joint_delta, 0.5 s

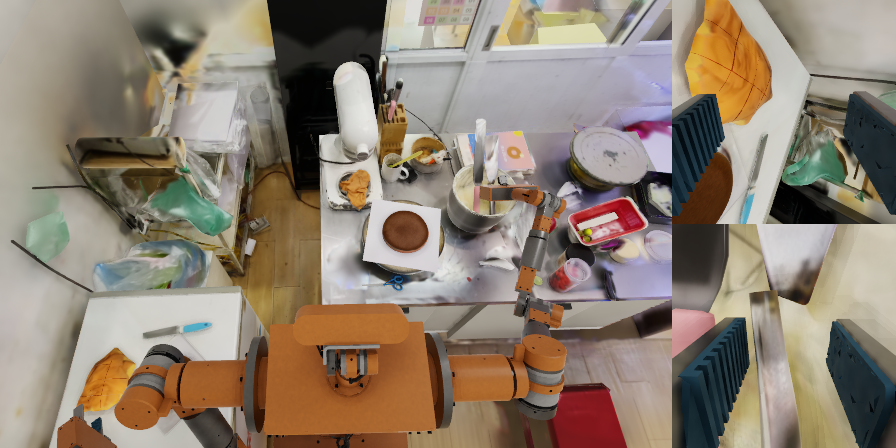R joints 135 -62 -82 -61 28 75 -21, 679 -564 183, 62 1 -79, 2 -100 1, 37. L joints -53 -109 -13 -126 -87 72 -41, -32 671 210, 66 51 -55, 43 34 84, 60. Camera -93 27 1368, 48 -2 -88, -2 -100 1

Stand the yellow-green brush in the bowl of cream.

R485513512405506576534499 L500500500500500500500499
